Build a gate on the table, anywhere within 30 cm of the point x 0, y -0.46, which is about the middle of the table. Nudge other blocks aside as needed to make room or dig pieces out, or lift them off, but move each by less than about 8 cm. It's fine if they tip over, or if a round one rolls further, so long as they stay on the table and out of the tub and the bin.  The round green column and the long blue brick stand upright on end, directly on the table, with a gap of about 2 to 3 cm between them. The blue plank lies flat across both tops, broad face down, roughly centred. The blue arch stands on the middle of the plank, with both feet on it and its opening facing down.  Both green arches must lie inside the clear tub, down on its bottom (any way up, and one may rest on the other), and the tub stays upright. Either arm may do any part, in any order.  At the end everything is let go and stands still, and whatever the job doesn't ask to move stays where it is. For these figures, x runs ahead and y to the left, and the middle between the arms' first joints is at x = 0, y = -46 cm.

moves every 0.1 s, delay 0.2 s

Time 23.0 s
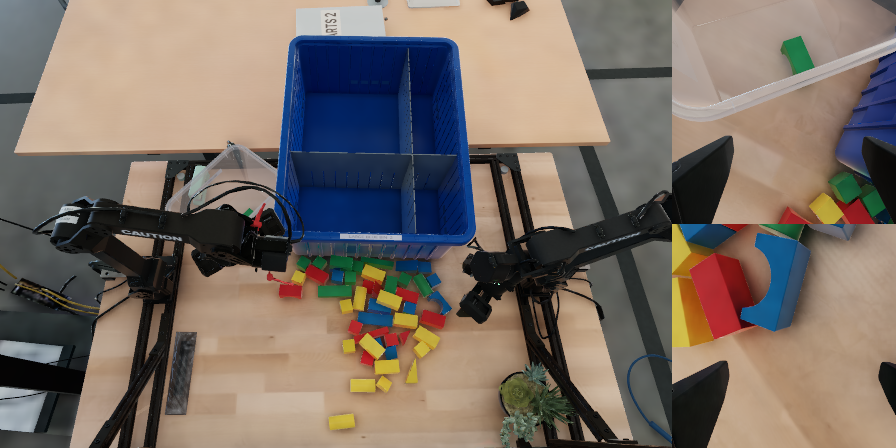C565 R577751318466593484558534574080 L451723340496585552591482538071

L519514482508510504500
L523513490507509503500
L530515497508509503500
L532515500508510504500
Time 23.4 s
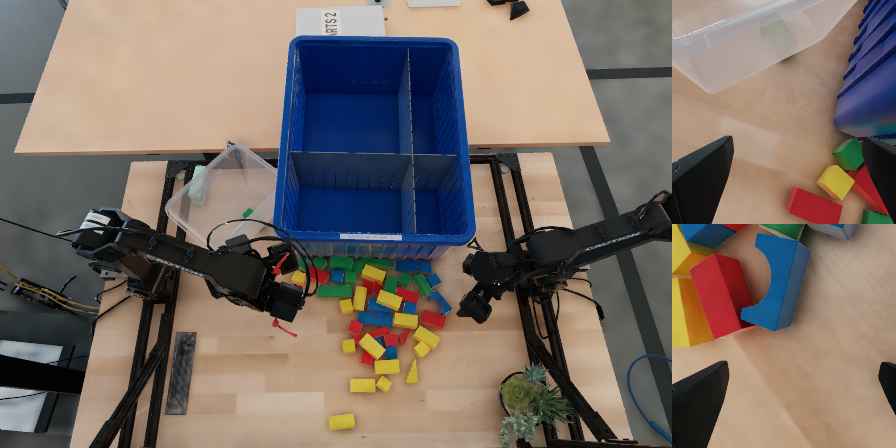C565 R577751318466593484558534574080 L458729333497579561596486523071

L533514503507510504500
L534512506507509503500
L535512507507508503500
L524508505505505502500
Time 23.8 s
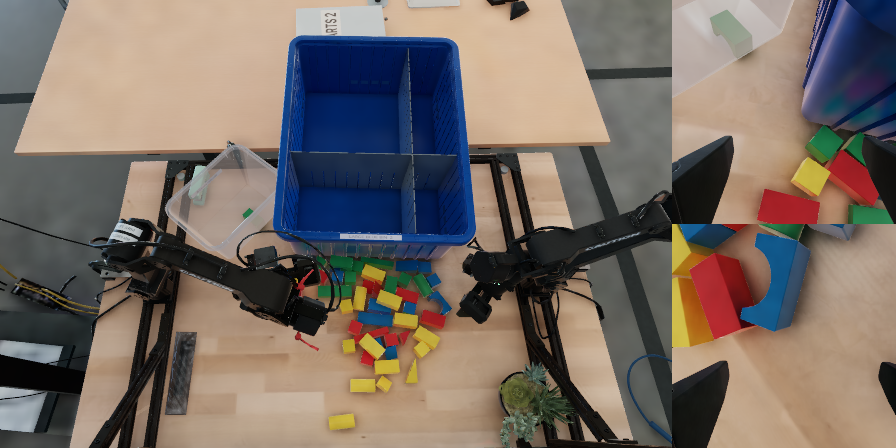C565 R577751318466593484558534574080 L471736335502572569599490508071

L523510502504506502500
L529512502505507503500
L535514502506509503500
L524510501504506501500
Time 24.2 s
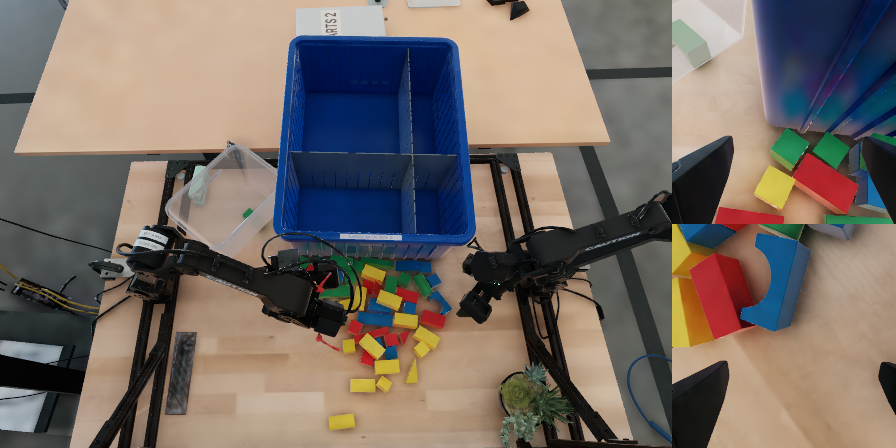C565 R577751318466593484558534574080 L482740337507568573600493497071

L521510498504505502500
L523512497504505502500
L522512497505505502500
L518510497504505502500
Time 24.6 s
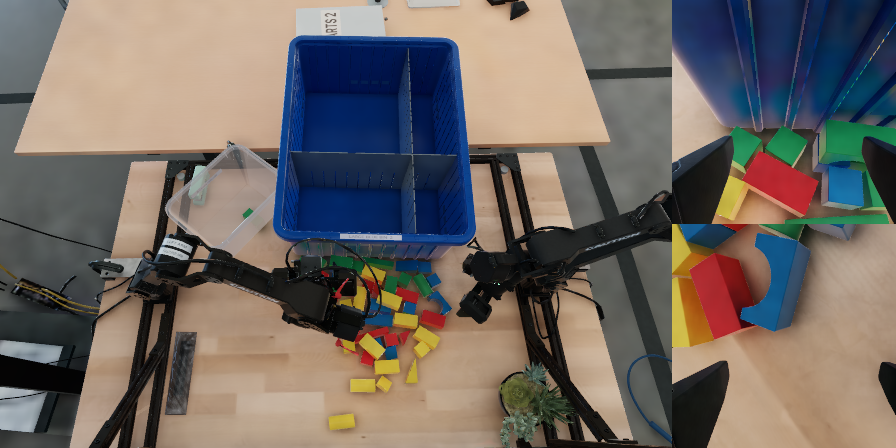C565 R577751318466593484558534574080 L492745337510563577599498489071

L515507497503504501500
L508504499
L507503499501502500500
L507503499
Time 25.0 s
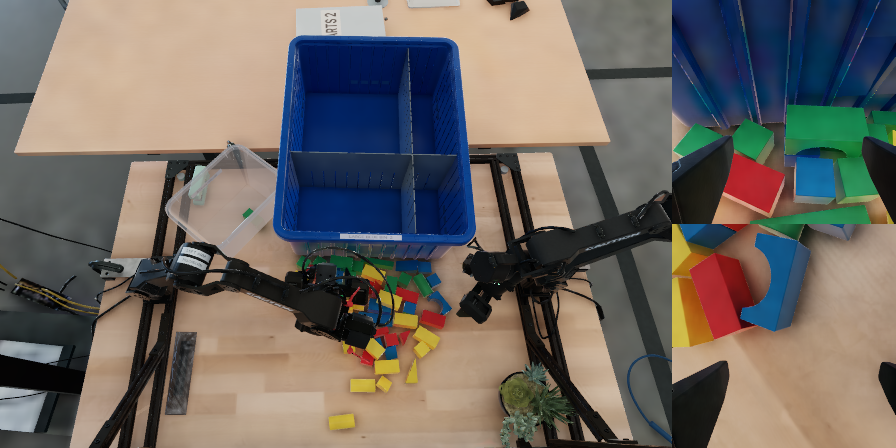C565 R577751318466593484558534574080 L497749336513560579599500483071

L507504499501502501500
L506503499
L505503499501501501500
L505502499501501500500
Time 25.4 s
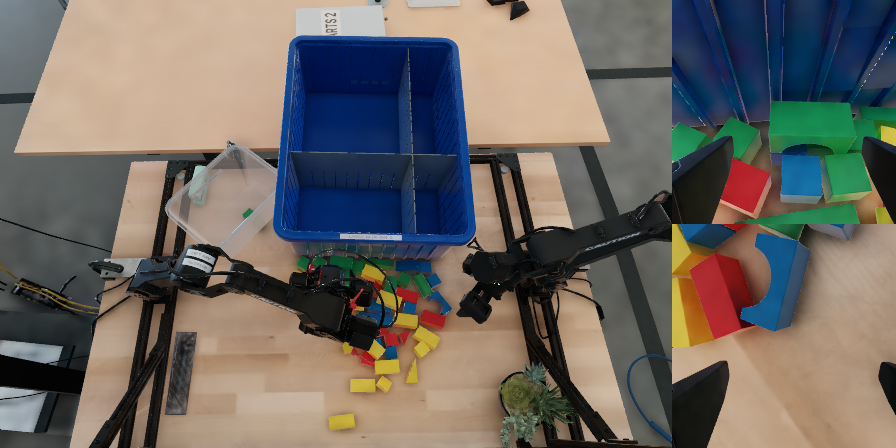C565 R577751318466593484558534574080 L500750336515560579598501481071

L505502500502501500500
L505502499
L504502499501501500500
L502501500
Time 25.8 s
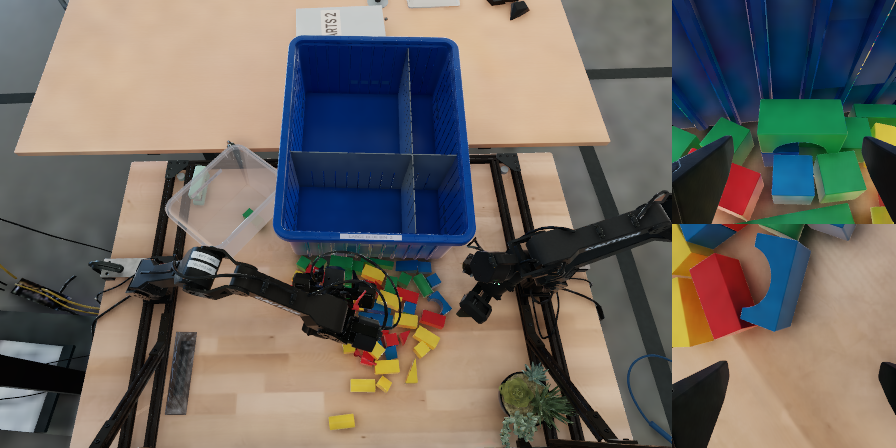C565 R577751318466593484558534574080 L501751336515558580598501480071

hold
hold
hold
hold
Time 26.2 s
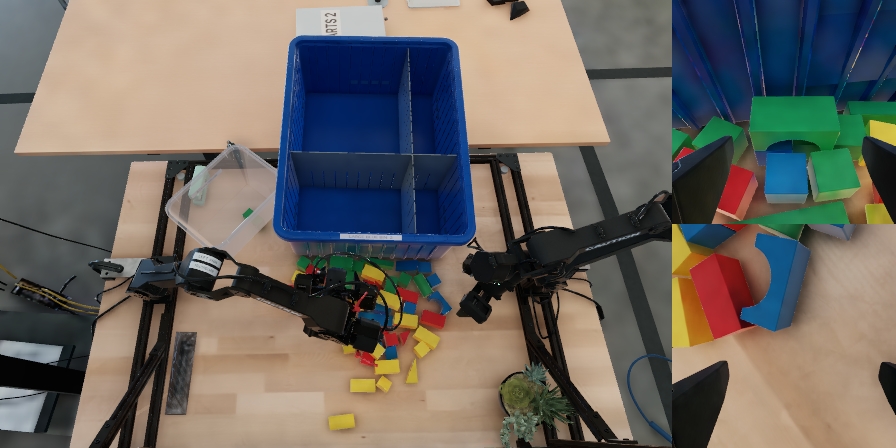C565 R577751318466593484558534574080 L502751336516558580598502479071

L501502506
L502504512
L502503511
L502504508
L501505508
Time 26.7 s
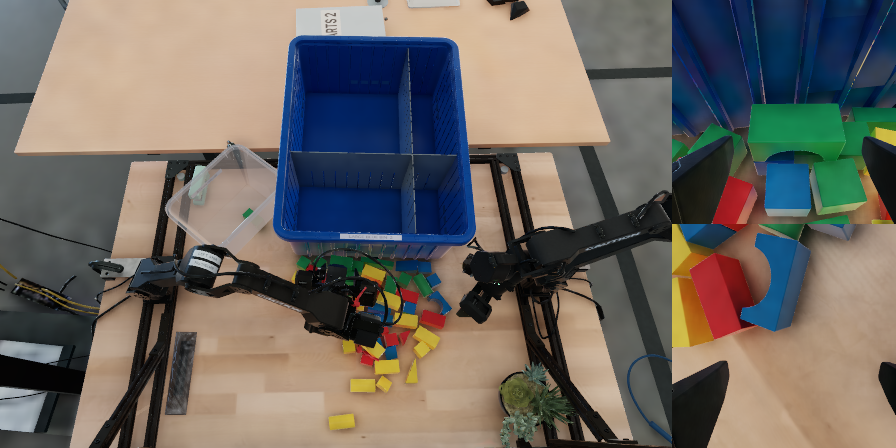C565 R577751318466593484558534574080 L503753339516558580598501479071

L500506508
L501504506
L501503504
L501503504
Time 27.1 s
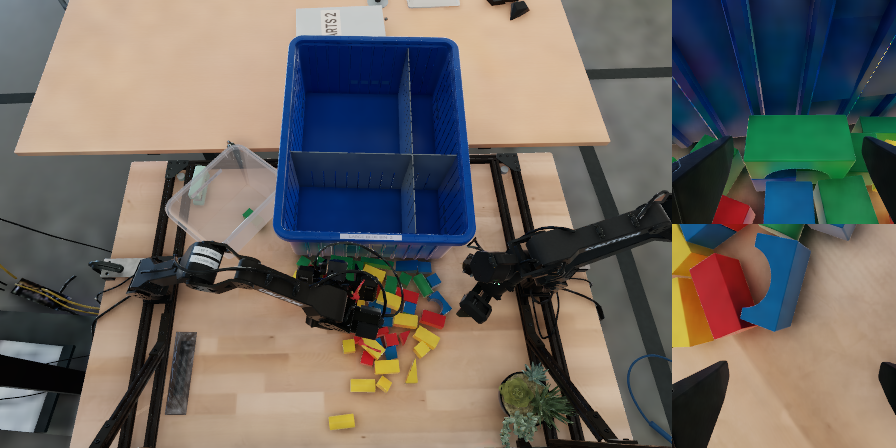C565 R577751318466593484558534574080 L503754342516558580598502479071

L501503504
L500504505
L501503504
L501503505
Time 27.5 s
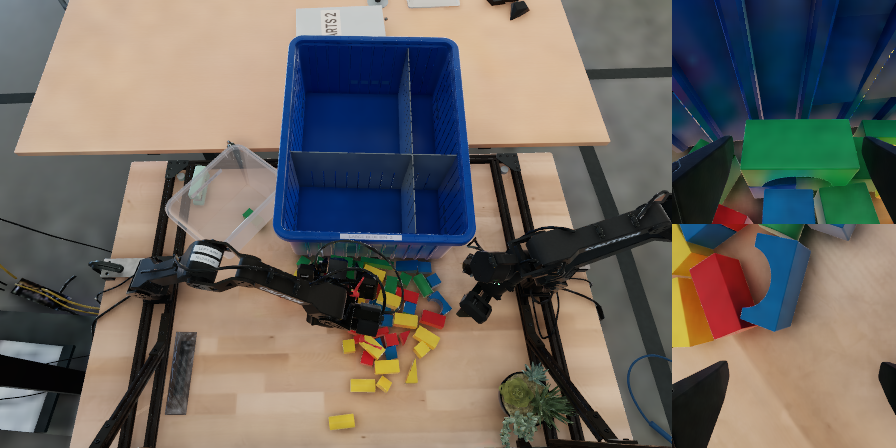C565 R577751318466593484558534574080 L503755343516558580598502479071

L501502503
hold
hold
hold
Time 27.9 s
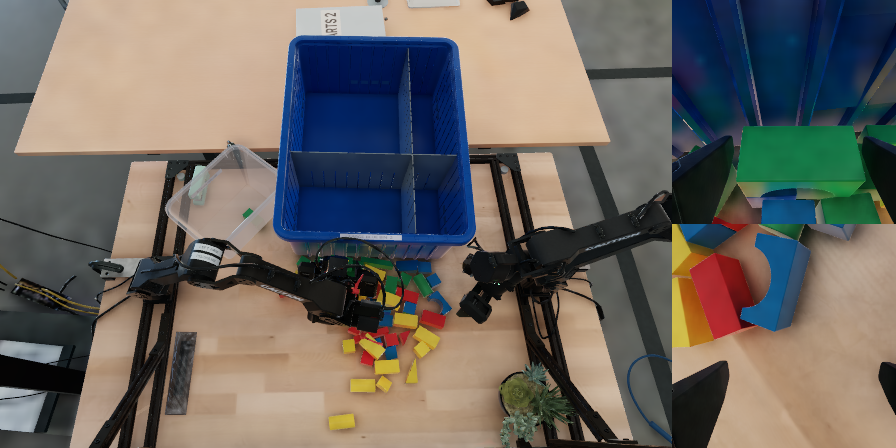C565 R577751318466593484558534574080 L503756345516558580598501479071

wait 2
L500499500500500500460
L500499499500500500460
L500500500500500500460
L500500500500500500460
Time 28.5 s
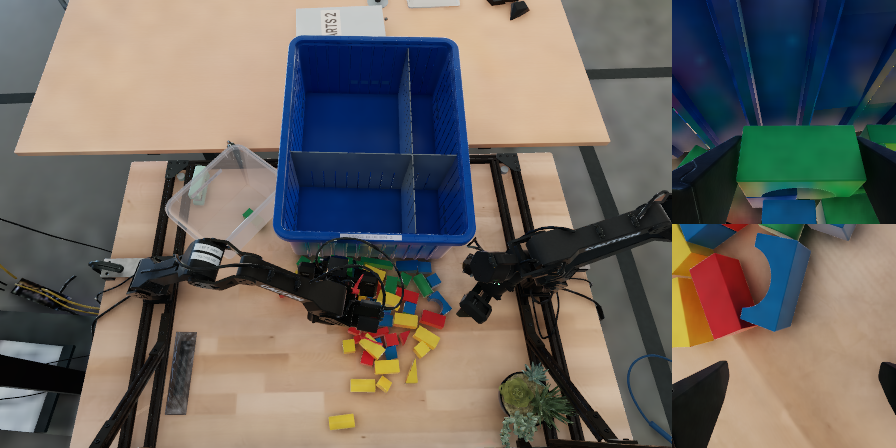C565 R577751318466593484558534574080 L503756345516558580598502479055

L500500500500500500460
L500500500500500500460
L499493499
L499487499
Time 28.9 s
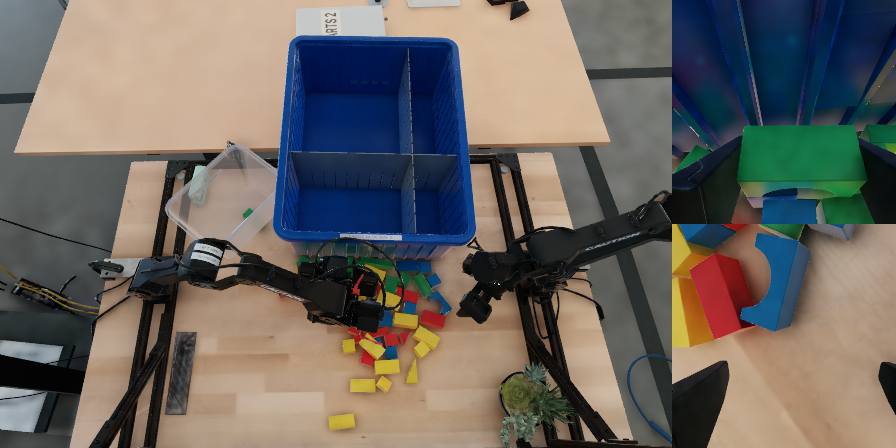C565 R577751318466593484558534574080 L503756345516558580598502479055

L500484498
L500484498
L500491499
L500496500
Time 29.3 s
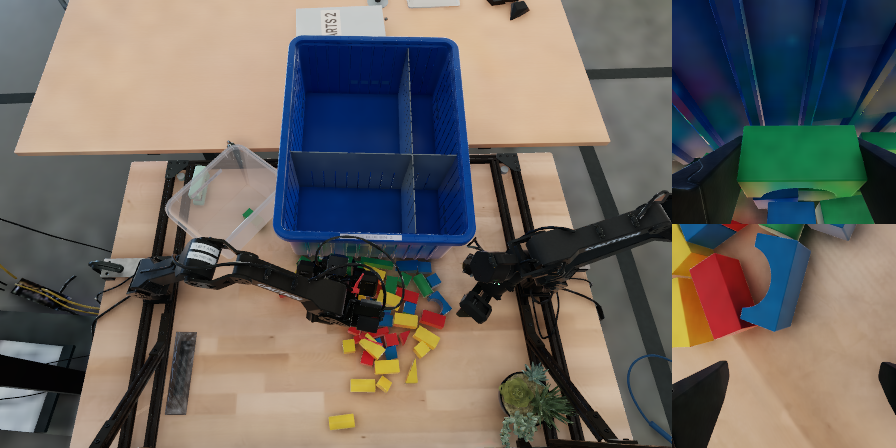C565 R577751318466593484558534574080 L503752344516558580598503479055

hold
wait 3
L494498498499501504490
L488496495498502509490
L481493492497504514490
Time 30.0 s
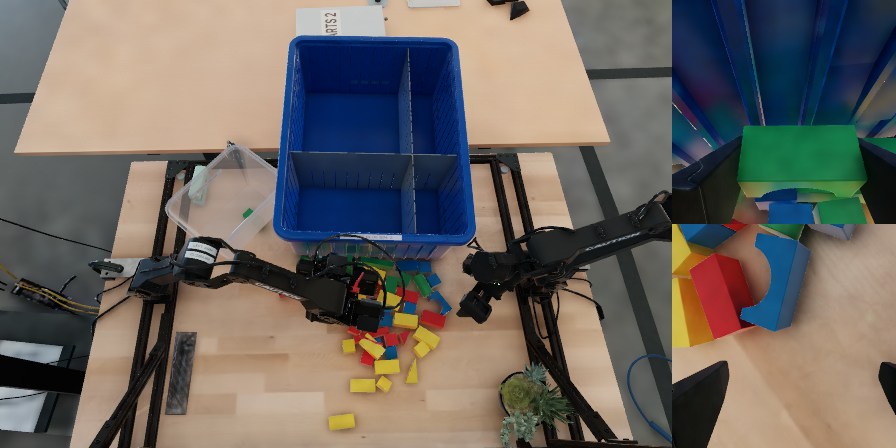C565 R577751318466593484558534574080 L503750344516558580598502479055

L477490491497506518490
L474489490496507519490
L472490489495508519490
L470491490494508519490
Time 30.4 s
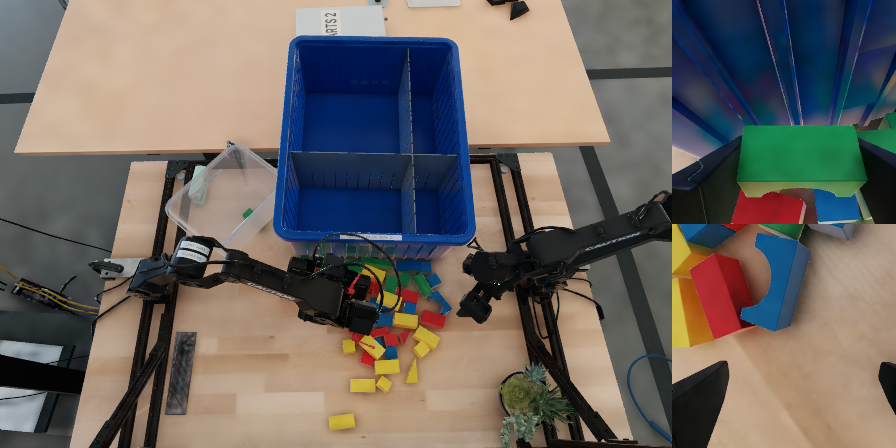C565 R577751318466593484558534574080 L493746340507565576593523471055

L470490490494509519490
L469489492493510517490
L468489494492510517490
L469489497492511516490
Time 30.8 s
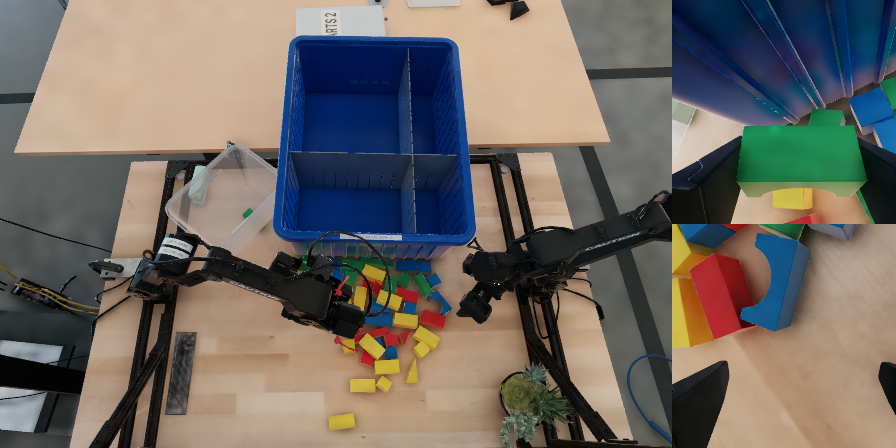C565 R577751318466593484558534574080 L480741336499572569580542457055

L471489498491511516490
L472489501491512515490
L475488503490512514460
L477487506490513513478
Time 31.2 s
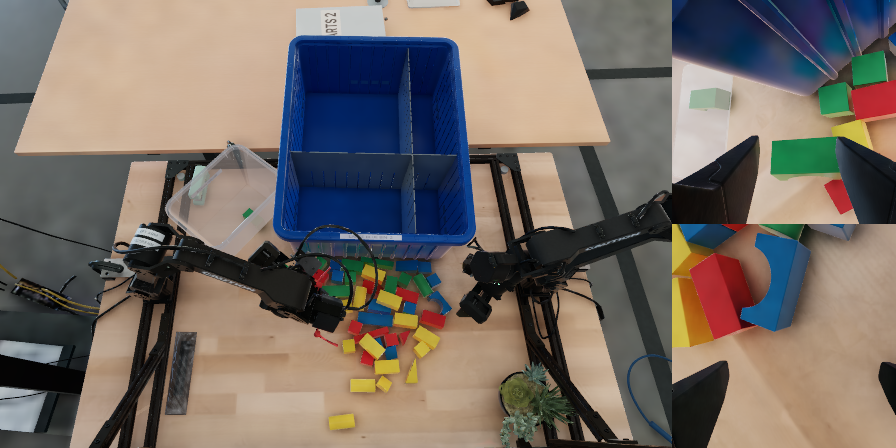C565 R577751318466593484558534574080 L468735335492580560562550440023

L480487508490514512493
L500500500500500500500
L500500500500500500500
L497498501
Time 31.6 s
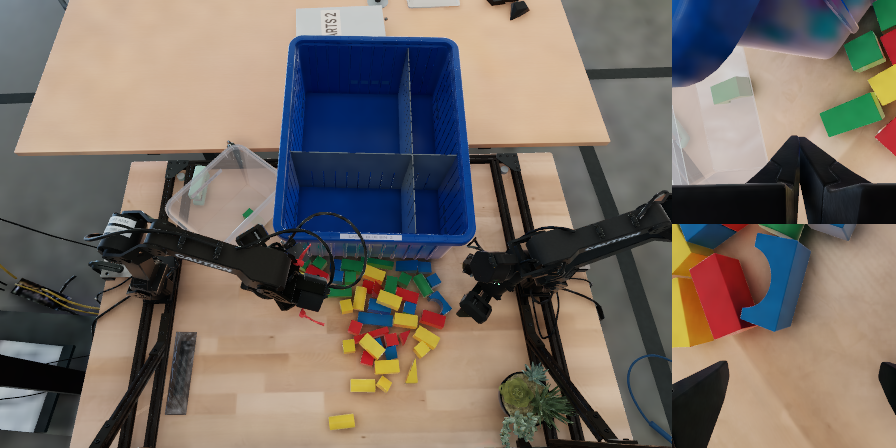C565 R577751318466593484558534574080 L462731337489585552546551427000

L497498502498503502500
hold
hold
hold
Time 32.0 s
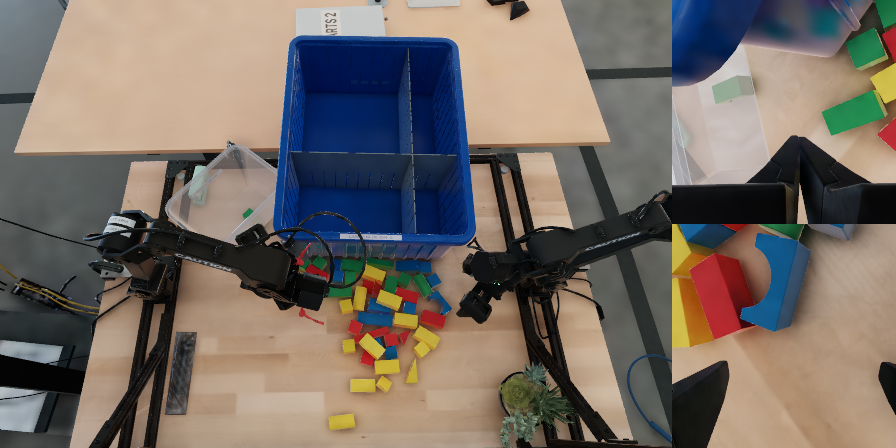C565 R577751318466593484558534574080 L461731337489585552546550427000

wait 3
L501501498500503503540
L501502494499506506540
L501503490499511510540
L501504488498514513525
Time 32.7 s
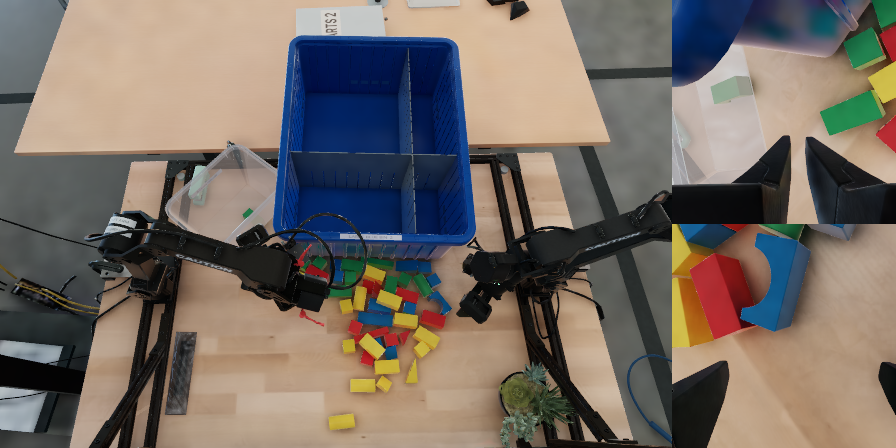C565 R577751318466593484558534574080 L462731336488585552542552425028

L501506488498515514511
L502507488498515514500
L501509488499516514500
L501510488498516514500
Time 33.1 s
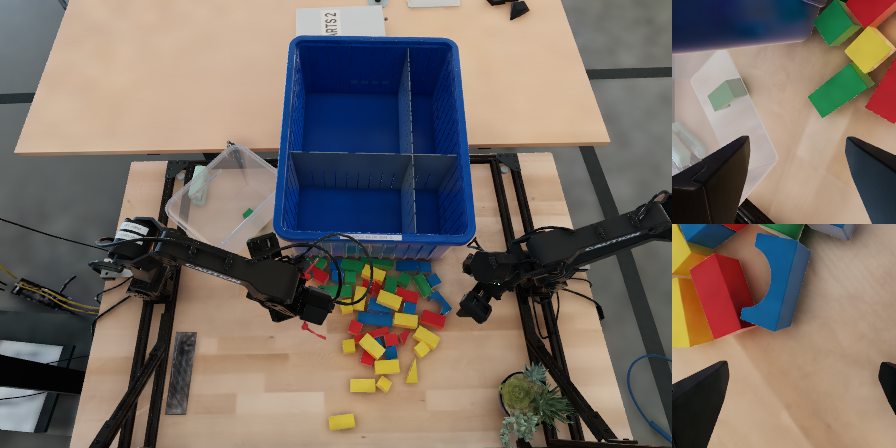C565 R577751318466593484558534574080 L462733333483584552520554418053

L500511490498516514500
L500512492498515514500
L501512493498515514500
L502513494497515515500
